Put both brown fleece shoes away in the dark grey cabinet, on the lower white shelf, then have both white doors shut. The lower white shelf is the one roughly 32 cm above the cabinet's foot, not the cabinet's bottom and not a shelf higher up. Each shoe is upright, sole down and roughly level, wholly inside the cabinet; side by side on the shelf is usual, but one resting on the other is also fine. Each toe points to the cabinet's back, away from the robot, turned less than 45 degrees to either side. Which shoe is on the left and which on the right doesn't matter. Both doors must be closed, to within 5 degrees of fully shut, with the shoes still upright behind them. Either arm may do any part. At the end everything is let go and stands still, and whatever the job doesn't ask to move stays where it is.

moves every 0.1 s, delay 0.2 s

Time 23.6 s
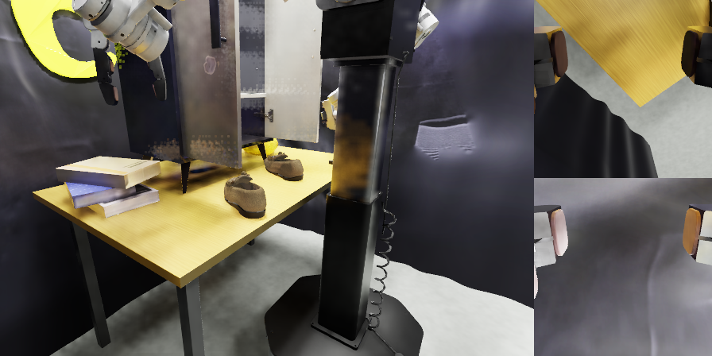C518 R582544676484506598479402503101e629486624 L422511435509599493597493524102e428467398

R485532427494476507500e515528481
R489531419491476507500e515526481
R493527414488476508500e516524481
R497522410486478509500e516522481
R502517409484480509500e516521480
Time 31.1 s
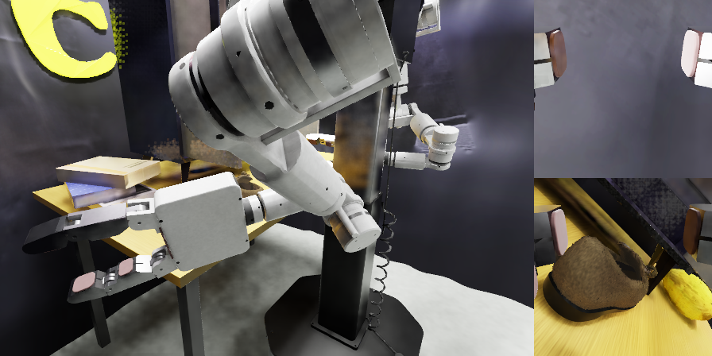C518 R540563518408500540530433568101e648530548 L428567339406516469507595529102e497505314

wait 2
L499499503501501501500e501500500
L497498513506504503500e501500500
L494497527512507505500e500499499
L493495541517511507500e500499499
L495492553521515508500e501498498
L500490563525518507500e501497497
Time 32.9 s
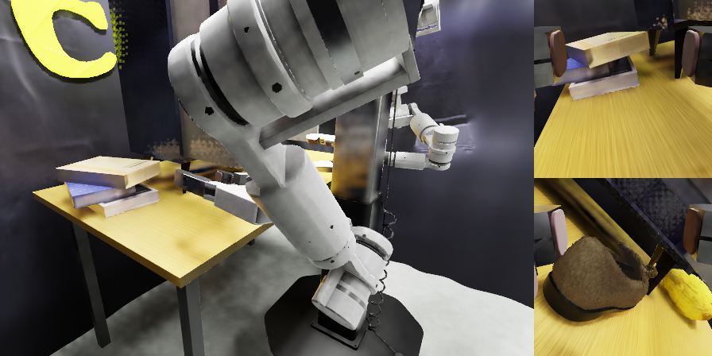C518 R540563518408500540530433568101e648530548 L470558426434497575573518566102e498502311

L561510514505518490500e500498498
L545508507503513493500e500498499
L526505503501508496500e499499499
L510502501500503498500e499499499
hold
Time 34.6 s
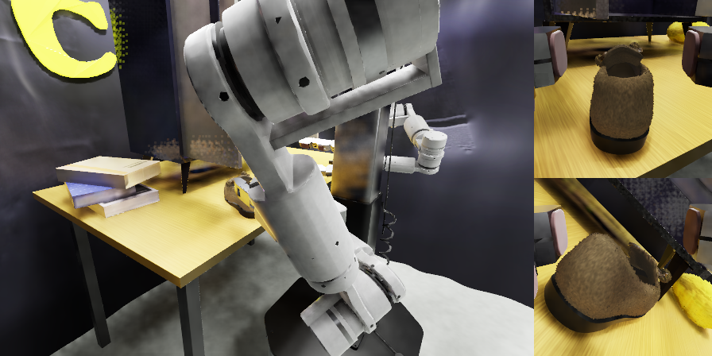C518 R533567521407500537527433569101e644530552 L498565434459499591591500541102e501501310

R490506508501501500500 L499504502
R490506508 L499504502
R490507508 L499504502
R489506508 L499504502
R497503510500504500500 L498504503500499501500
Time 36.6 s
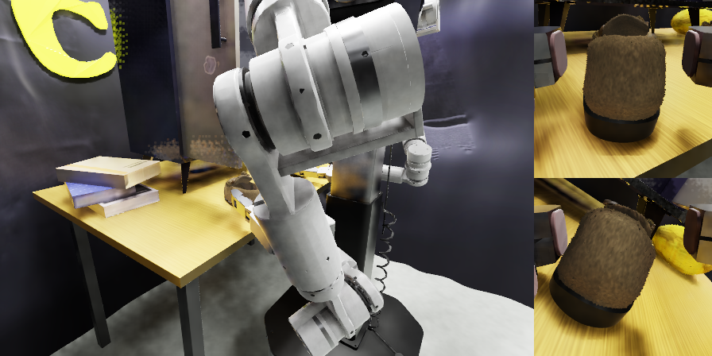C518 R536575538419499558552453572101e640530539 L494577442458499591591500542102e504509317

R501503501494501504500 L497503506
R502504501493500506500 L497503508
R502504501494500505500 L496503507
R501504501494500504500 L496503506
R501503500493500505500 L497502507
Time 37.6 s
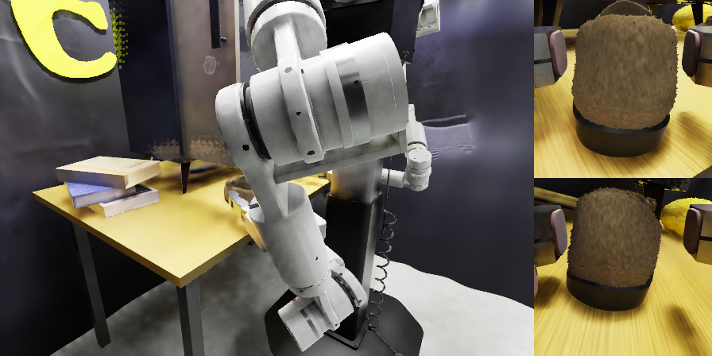C518 R538578539419500559558480579101e640530538 L491580449458499591591501542102e503512321

R501502500496500503500 L498501504
R501502500497500502500 L498500504
R500502500498500502500 L498500503
R500501500498500502500 L498500502
R500501500498500501500 L499500502
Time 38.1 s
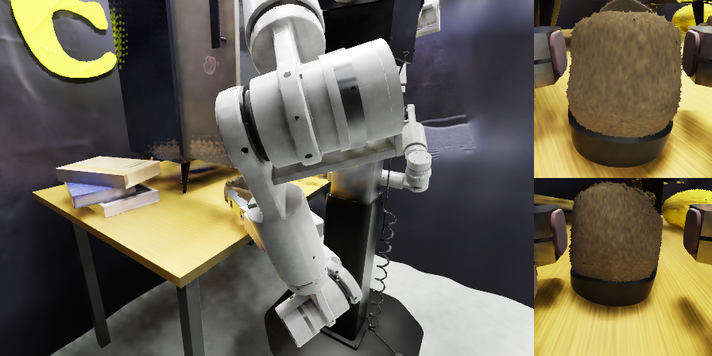C518 R538580539419499559559488580101e640530537 L490580451458499591591501542102e503513321

R500502500498500501500 L499501502
R500501500498500502500 L499501503
R500501500498500502500 L499500503
R500501500498500501500 L499500502
R500502500498499501500 L499500502
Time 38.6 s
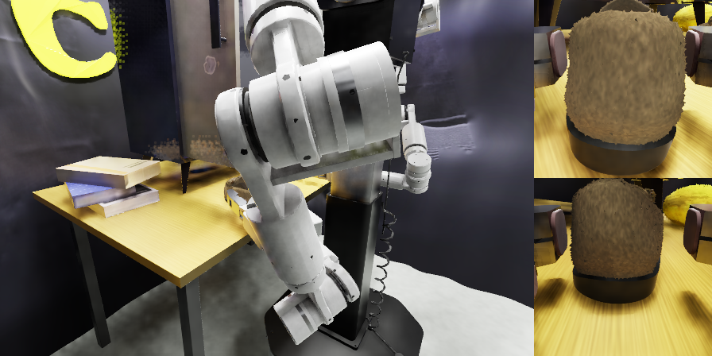C518 R538580539419499559559493580101e640530536 L490580452458499591591501542102e503513322

R500502501498499502500 L498500502
R500501501498500501500 L499500502
R500501500498500501500 L499500502
R500501499498500502500 L498500503
R500501500498500502500 L498500503
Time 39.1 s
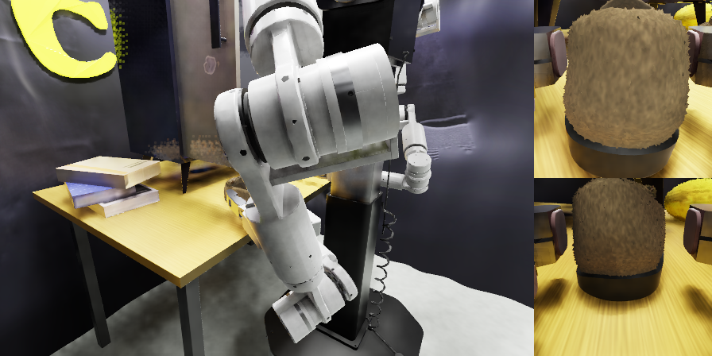C518 R538581539419500559559498581101e640530536 L489580453458499591591501542102e502513322

hold
hold
hold
hold
hold
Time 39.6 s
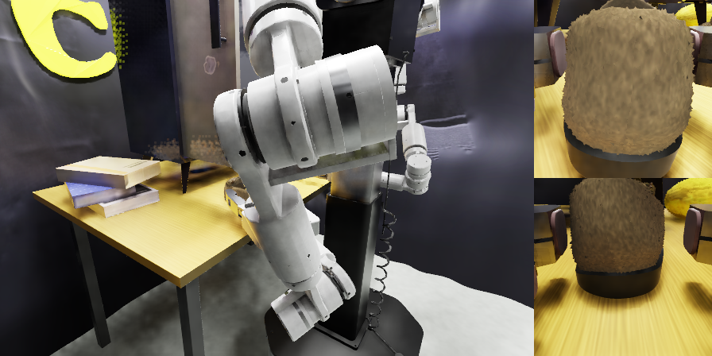C518 R538581539419499559559499581101e639530537 L489580454458499591591501542102e502514322

R495501504
R490501508
R489500509
R489499509500501499500
R490500508
R490500508
R489500508
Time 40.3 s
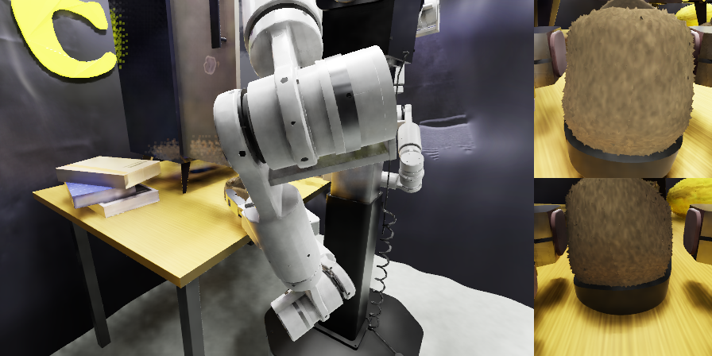C518 R533581542420501559559500580101e637531539 L489580454458499591591501542102e502514322

R489500509
R489500509
R490500508
R495499504500501500460 L501500500500499500460
R499500502500501500460 L501500500500499500460
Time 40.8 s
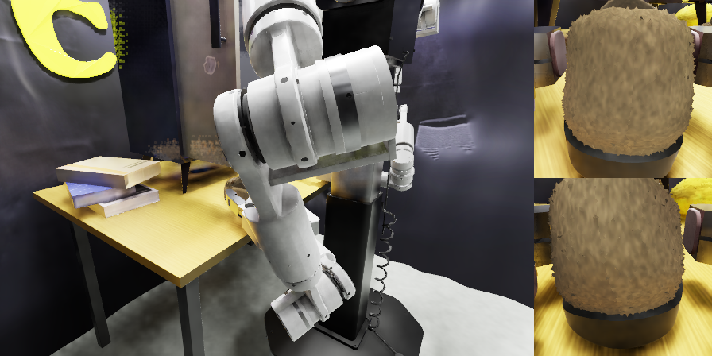C518 R527581546420501559559500580101e635531542 L489580454458499591591501542102e502514322

R500500500500500500460 L500500500500500500460
R500500500500500500460 L500500500500500500460
R500500500500500500460 L500500500500500500460
R500500500500500500460 L500500500500500500460
L500500500500500500460
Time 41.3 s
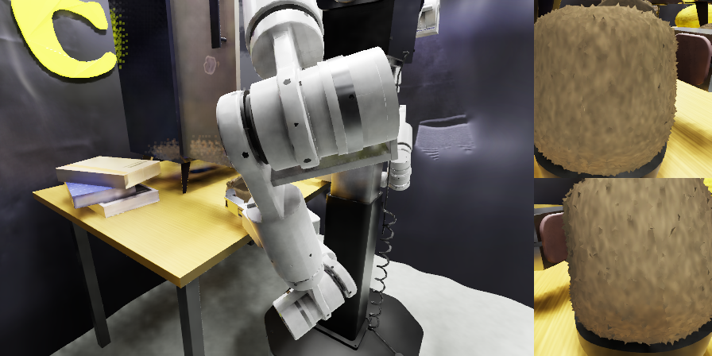C518 R527581547420500560560500580067e634531542 L489580454458499591591501542058e503514323

R501495498501500501490 L502497500499500503490
R503490496 L504494501499500506490
R504484492502499502490 L508483503500499506490
R506479489502499503490 L513474505502497506490
R506477488502499503490 L513476504505497499490
R506475488502499503490 L510482503507498492490
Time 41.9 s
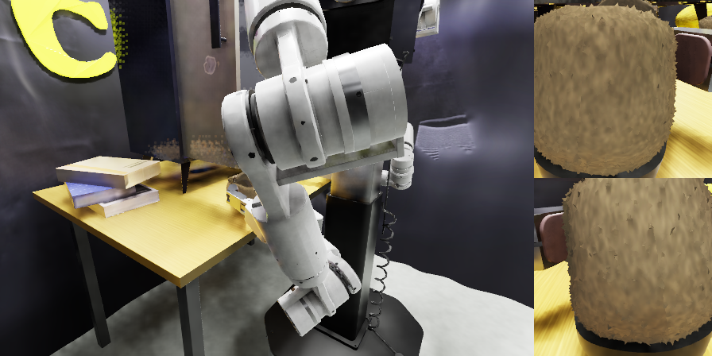C518 R528575544420496559559499580067e635531542 L491574455456495590589509544058e505514322

R503486493 L505491501504499495490
R501497498 L502498500
hold
hold
R495481494504497503490 L510487510503494500490
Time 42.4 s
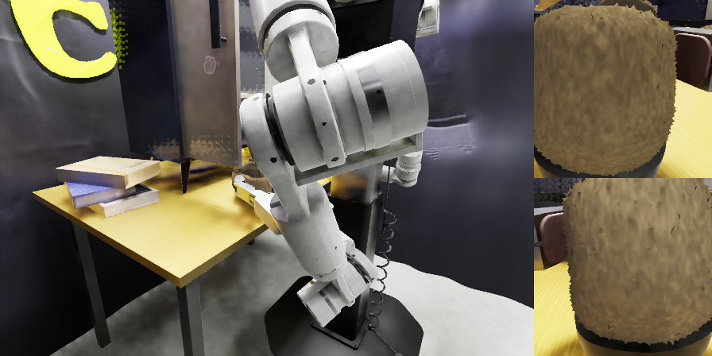C518 R529569541419493558559500581067e636531543 L495569456454493589589500546058e512515324

R491463489507494507490 L521475519506488499490
R490456490509493508490 L519466526508486500490
R491456493510493508490 L509461529508485502490
R500500500500500500490 L500500500500500500490
R500500500500500500490 L500500500500500500490
R499489496502498502490 L499507500
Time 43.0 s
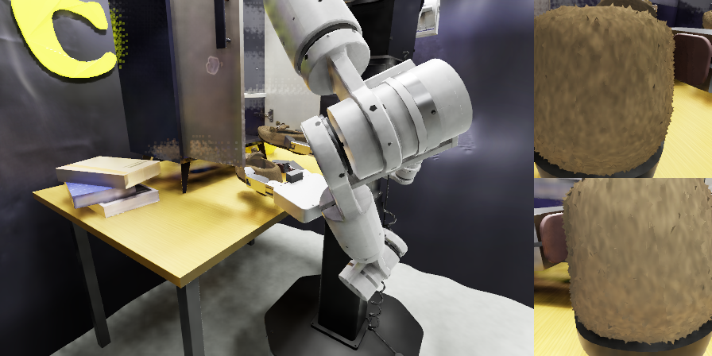C518 R527554538416480550552495585067e635531549 L498566460444491583583496555057e524520330

R498494499 L499507499
L499502499
hold
hold
hold
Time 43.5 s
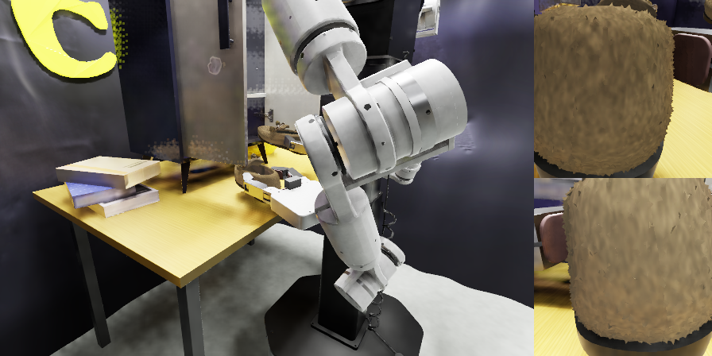C518 R526552537416478549551495586067e635531549 L499568461443491582582495557057e524520330

R500498500 L504501503500499500490
R500496500 L507501506500498500490
R500496500 L507501507500497500490
R500497500 L506501506
R499497500 L505502505500498500490
R499497500501499500490 L505501505500498500490
L504500504
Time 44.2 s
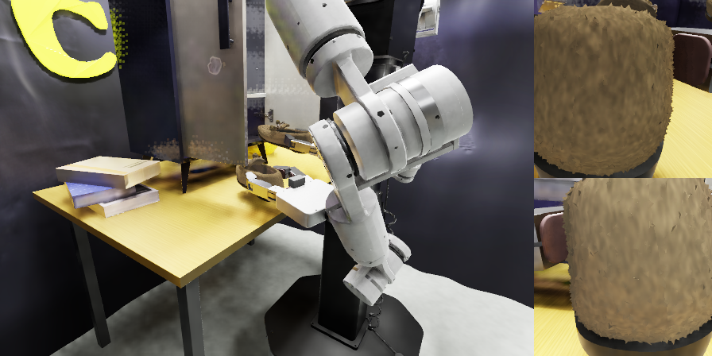C518 R526550537416478549551495586067e635531550 L501568464440490579580495560057e528521334

R500498501 L503500503500499500490
R500498500 L503500503
R499498500 L503499504500498500490
R499497500500500501490 L502499504
R500497500 L502499504e501504508
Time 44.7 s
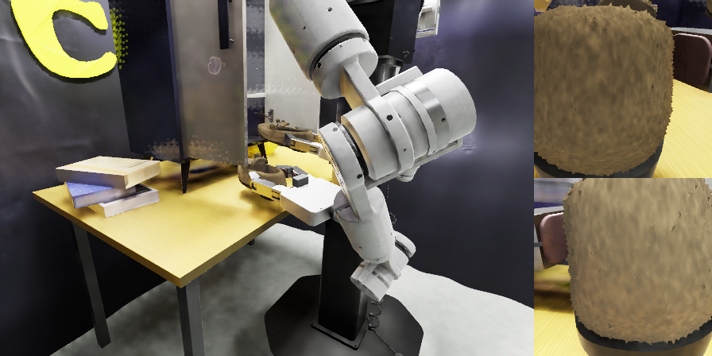C518 R526549537415478548551495586067e635531551 L503568466438490578578495562057e531522337

R500498500 L502500503501499501490e500504508
R499499500 L503499503
R499499500 L502499503
R500498500 L501499502
L501500502
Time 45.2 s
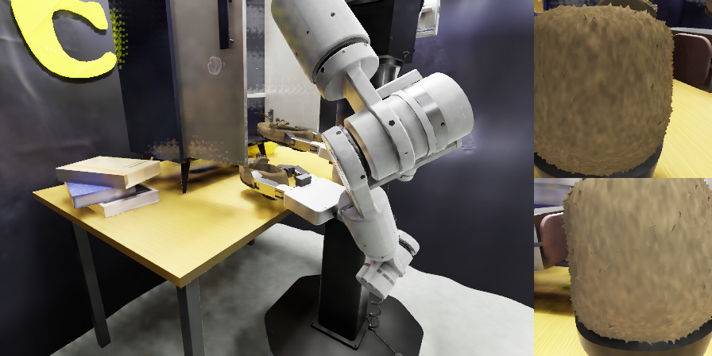C518 R526548537415477548550495586067e635531551 L504568467437489577577495563057e533523340

R500499500501500501490 L501500502
R499499500 L502500502500499500490
R499499500 L502499502
R500498500 L502499502
L501500502500499501490
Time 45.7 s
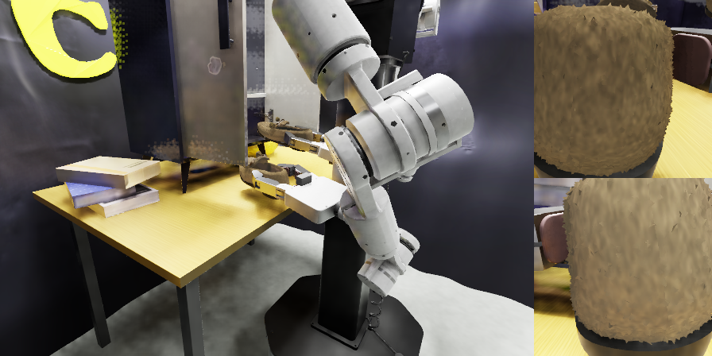C518 R526548537415476547550494586067e635531551 L505568468436489576577495564057e534524341

R500499500 L501500502
R499498500 L502499503
R499498500 L502499502
hold
hold
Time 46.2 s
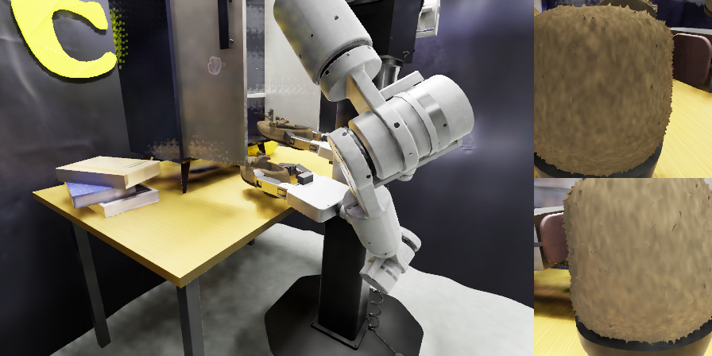C518 R525547537416476548550495586067e634531552 L505567469435489576576495564057e536524344

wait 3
R497485498503497503490 L499481513505499502490
R494469497506495506490 L498462525509499504490
R493462498507496508490 L494454530511502504490
R493460498507496508490 L491453528512504504490
R491459499507497507490 L488452525512504505490
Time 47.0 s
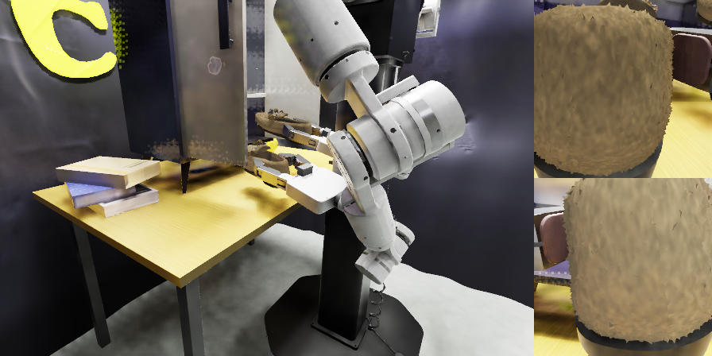C518 R523536535415466542546492588067e632530558 L504555477436478574577492564057e534526348

R489460501507497506490 L485452523511503504490
R484463505505498505490 L481452520510499504490
R479465509504499503490 L479451518510497504490
R484477508502499502490 L485466512507497503490
R490488506 L491481506503498502490
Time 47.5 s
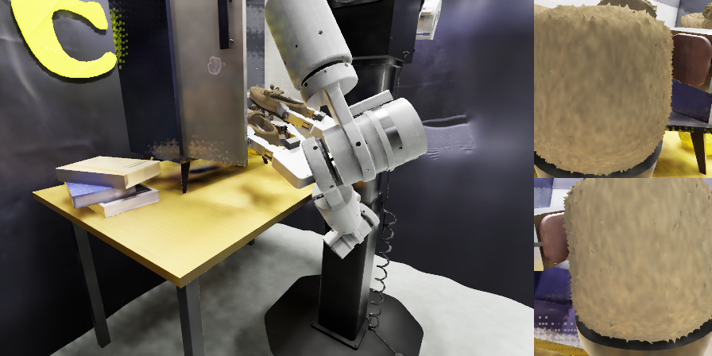C518 R516516537418454534544487589067e627528567 L496530488440459569579486560057e527530353

R493493505 L493488504502498501490
R493493504501501500490 L492488504502498501490
R493493504 L492489504502498501490
R492493504 L493488504502498501490
R492493504 L493488504501497500490
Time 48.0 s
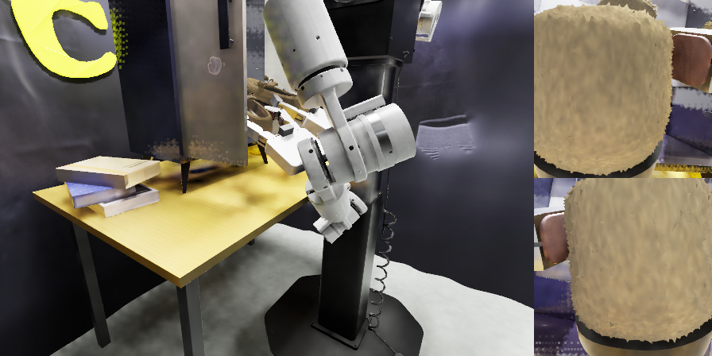C518 R512511539418453533544486589067e623527572 L492522491439455565577485562056e526531358

R493493504 L493489503501498500490
R493493505 L492490503502498501490e497502506
R493494505500501500490 L491490504501497501490
R493494505 L491489505
R492493504499501500490 L491489504501498500490
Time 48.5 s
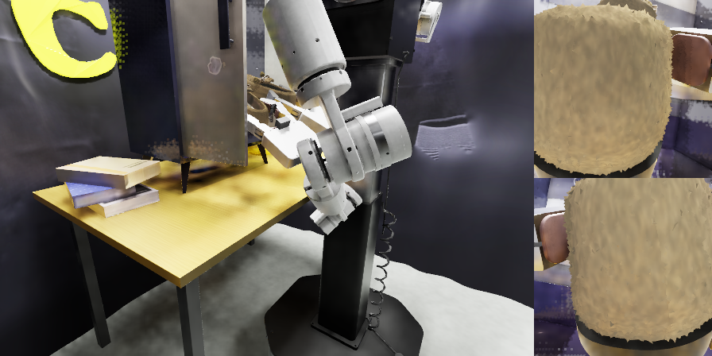C518 R508508541418453534544486589067e621526575 L488516493437452561574485565056e526532360

R492493504 L491489504501497500490
R492494505500501500490 L491490505501497500490
R493493505 L491490504501498501490
R493494504500501500490 L492490504501498501490
R493494504499502500490 L491491504500498500490
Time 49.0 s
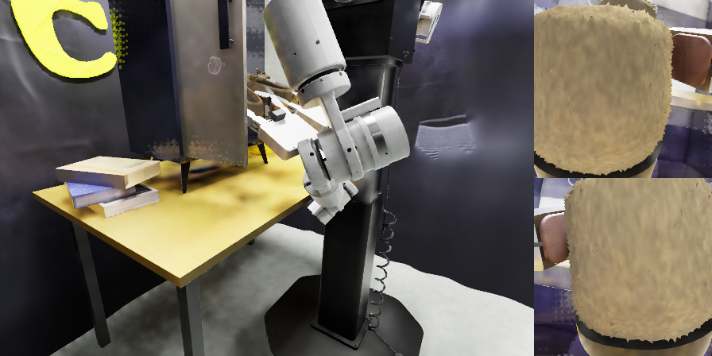C518 R504505544419453535546486588066e619525576 L484510495435451558572485568056e527532363

R493494505 L490491505500498500490
R493493505 L490490505500498500490
R492493505500502501490 L490491505500497500490
R492493505 L490491504
R492493504499501500490 L490491505500498500490
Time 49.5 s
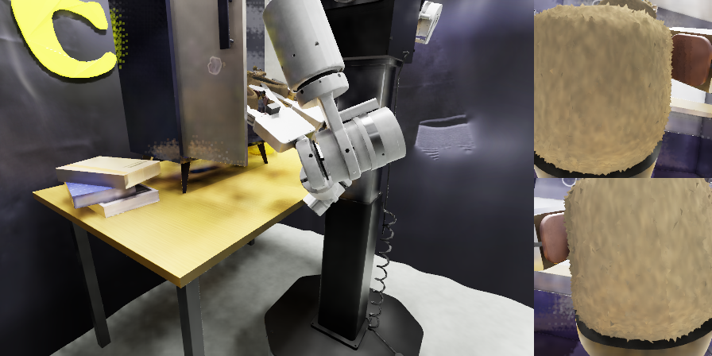C518 R500502546420454538548487587066e616524576 L479506497433450555569485571056e527532365

R493493505499501500490 L490491505500498500490
R493494504 L491491505500498499490
R493494504499502500490 L490491505
R493494505 L490492505500498500490
R493493505499502501490 L490491505
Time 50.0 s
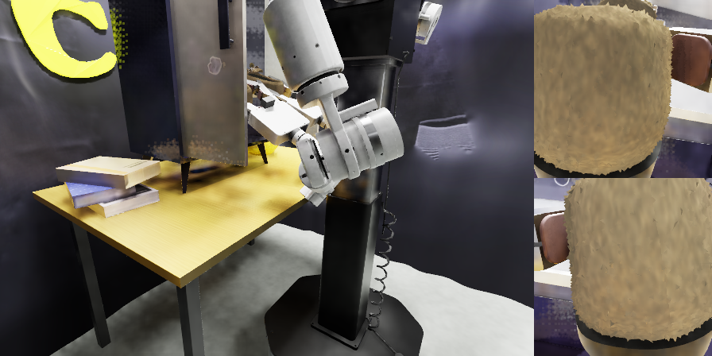C518 R496499548421454540550488586066e614524576 L474501500430451553566485573056e527533367

R493493505 L490491505499498499490
R492493505499501500490 L489491505
R492493505499502500490 L489491505
R493493505 L490492505500498500490
R494494505 L491492505
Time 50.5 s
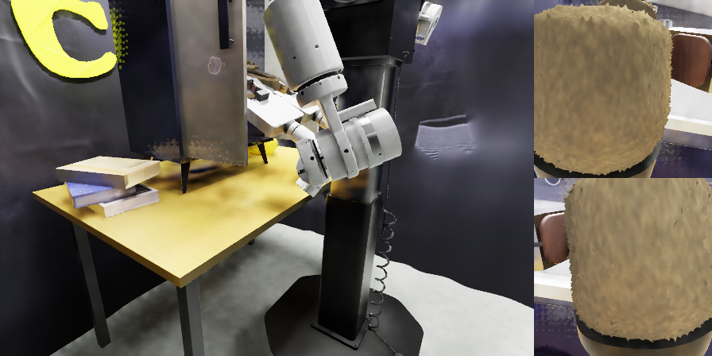C518 R492495551422454543553490584066e611523575 L469497503429452551564485575056e527533369

R494494505499501500490 L491492505499499499490
R493493505 L490491505
R493493505499502501490 L490490505
R493493505 L490491505500499499490
R493493505 L490491505e506499503
